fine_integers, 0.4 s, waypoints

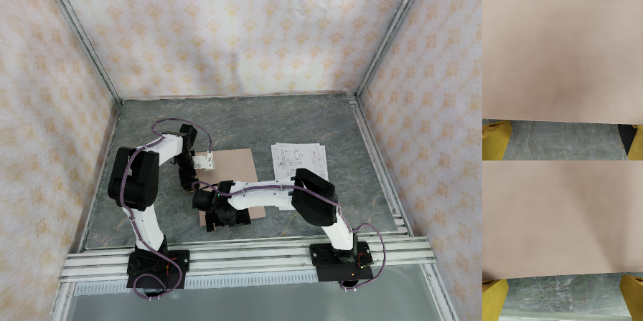R 113 71 18, 1 -1 -100, 15 -99 1, 93. L 314 211 18, 2 -6 -100, -98 -19 0, 93. Camera -185 46 914, 53 -3 -85, -5 -100 1
11331,7087,1813,31253,2355,214,9300,31386,21097,1751,23893,-19803,810,9300

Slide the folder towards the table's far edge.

16326,6856,1813,31382,1937,388,9300,36334,19867,1751,23360,-19750,1218,9300
